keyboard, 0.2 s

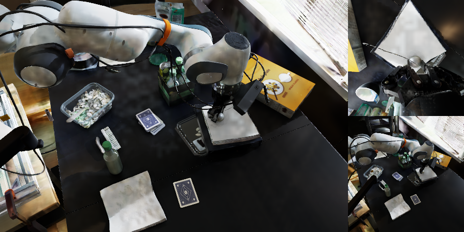R 154 763 592, -2 100 6, -58 4 -81, 41. Camera 844, 0 79 61, 100 1 0

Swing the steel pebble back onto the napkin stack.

> a1 f1 w1 z40
